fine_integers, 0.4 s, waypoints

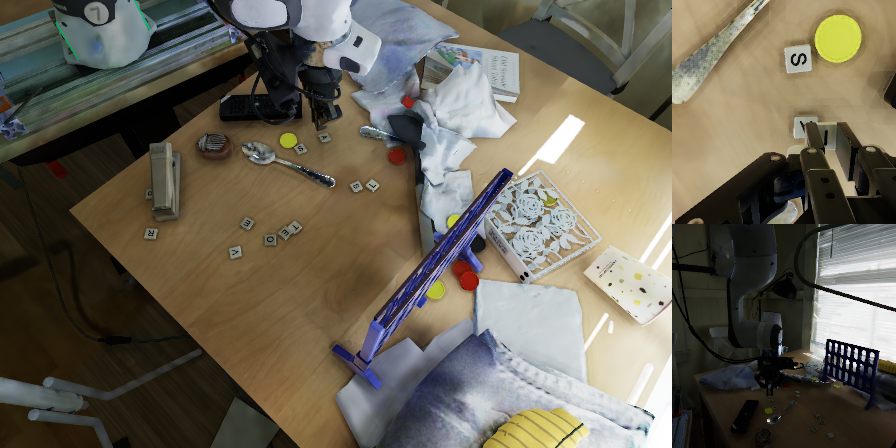R 391 232 47, -4 -1 -100, -98 20 3, 17. Camera 844 -68 676, -37 28 -89, 58 81 2
39078,23177,4707,19713,-24033,-255,1671

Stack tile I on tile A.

39891,23677,4552,19759,-24347,35,12
